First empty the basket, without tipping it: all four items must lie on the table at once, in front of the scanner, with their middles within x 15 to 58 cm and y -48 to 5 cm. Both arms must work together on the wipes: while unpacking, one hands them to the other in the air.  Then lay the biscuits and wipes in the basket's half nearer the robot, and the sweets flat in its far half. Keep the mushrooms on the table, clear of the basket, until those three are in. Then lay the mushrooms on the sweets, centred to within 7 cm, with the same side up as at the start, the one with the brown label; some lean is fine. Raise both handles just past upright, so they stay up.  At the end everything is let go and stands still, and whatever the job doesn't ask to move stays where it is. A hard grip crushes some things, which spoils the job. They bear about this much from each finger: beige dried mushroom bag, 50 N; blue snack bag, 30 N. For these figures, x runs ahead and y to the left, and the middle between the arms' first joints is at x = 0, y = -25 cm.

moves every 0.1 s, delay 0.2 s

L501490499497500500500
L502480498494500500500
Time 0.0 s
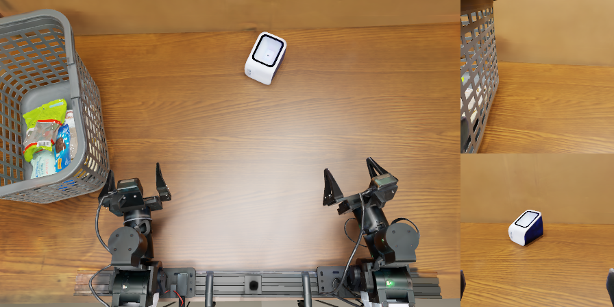C571 R560678303473504596596511527102 L439680302483506598599502517102

L503453499491500500500
L505425501491500501500
L503413508489499502500
L499413515487498503500
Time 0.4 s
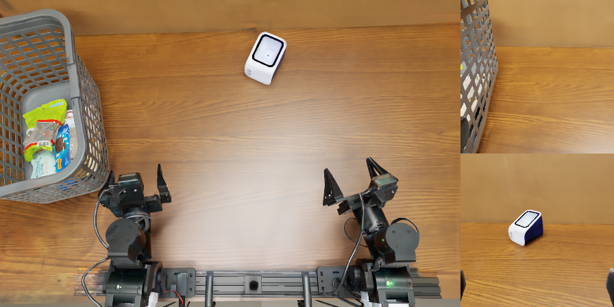C571 R560678303473504596596511527102 L440678302484522596599506515102

L488425521487495502500
L480435525489495501500
L464449526488493499500
L456455528487495498500
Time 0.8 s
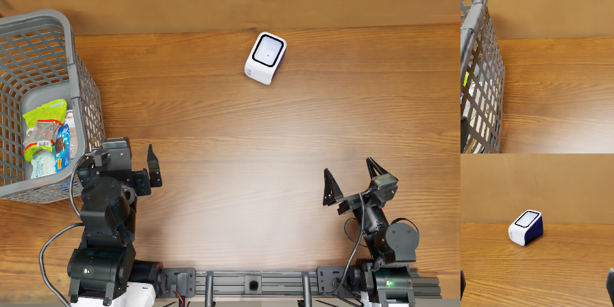C571 R560678303473504596596511527102 L439656306481542589598512516102

L450462530486497497500
L448465532486499497500
L444472531486500497500
L441476530486500497500
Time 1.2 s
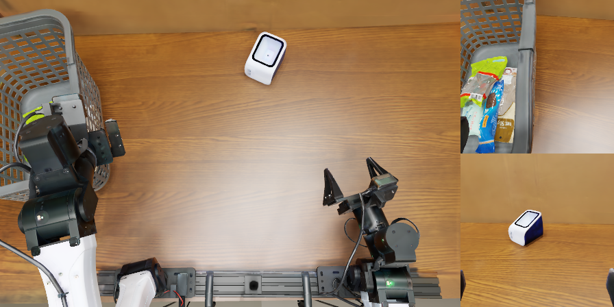C571 R560678303473504596596511527102 L421647314471563572595514527102

L440480529488500498500
L439484529489500499500
L446489526491501500500
L452490524493501502500
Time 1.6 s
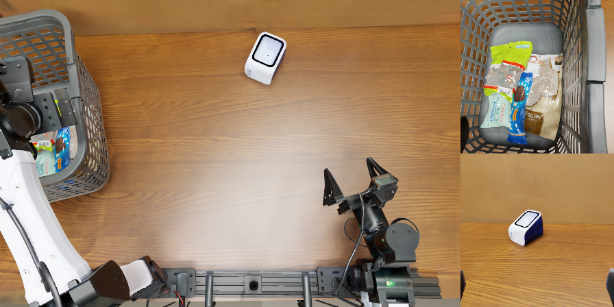C571 R560678303473504596596511527102 L399644323472580552594514530102

L466492519496501503500
L474494514498501504500
L485493507500501504500
L490492503501500504500
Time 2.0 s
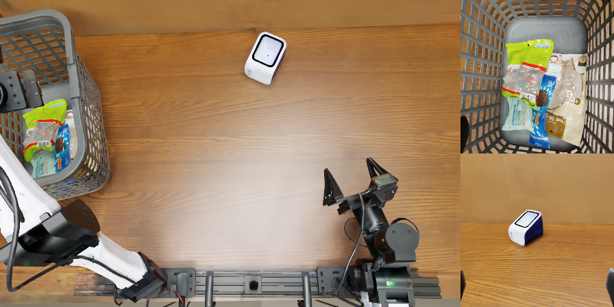C571 R560678303473504596596511527102 L385645329473587542594515530102

L494492501501500503500
L495492501501500503500
L495494502
L495495502
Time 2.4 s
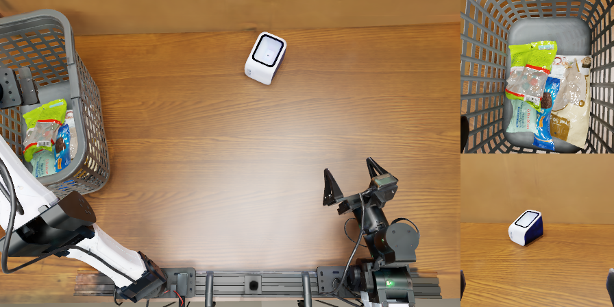C571 R560678303473504596596511527102 L383644330473587541594516529102

L496496502
L497498501
hold
hold
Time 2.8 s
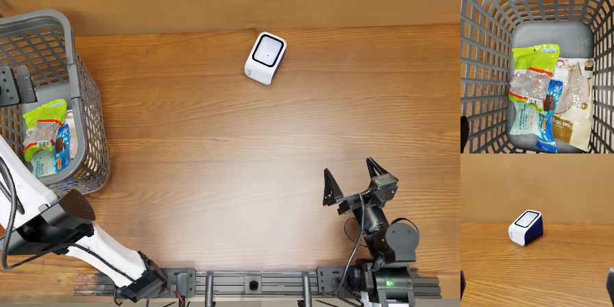C571 R560678303473504596596511527102 L382643331471586542594517529102

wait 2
L497509501499502500500
L494518503497503500500
L491539502492506499500
L489549501490508499500
